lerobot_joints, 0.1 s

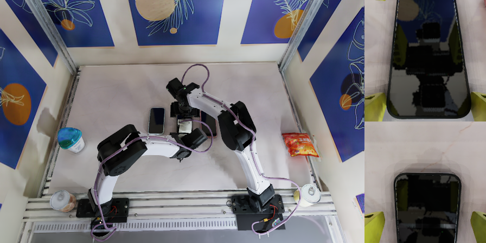R joints 37 130 107 -54 9 37, 411 -28 41, 26 2 -97, -1 -100 -2, 79. L joints -59 118 66 -9 -37 -47, 311 -25 14, 71 -3 -71, -3 -100 1, 74. Camera -168 -15 952, 51 0 -86, -2 -100 -1
{"right_j1.pos": 37.3, "right_j2.pos": 130.4, "right_j3.pos": 107.4, "right_j4.pos": -53.7, "right_j5.pos": 8.7, "right_j6.pos": 37.2, "right_grip.pos": 85, "left_j1.pos": -59.4, "left_j2.pos": 117.7, "left_j3.pos": 66.0, "left_j4.pos": -9.4, "left_j5.pos": -36.7, "left_j6.pos": -47.2, "left_grip.pos": 80}

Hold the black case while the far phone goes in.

{"right_j1.pos": 37.3, "right_j2.pos": 131.6, "right_j3.pos": 111.1, "right_j4.pos": -55.9, "right_j5.pos": 10.3, "right_j6.pos": 37.3, "right_grip.pos": 42, "left_j1.pos": -59.4, "left_j2.pos": 117.7, "left_j3.pos": 66.0, "left_j4.pos": -9.4, "left_j5.pos": -36.7, "left_j6.pos": -47.2, "left_grip.pos": 65}
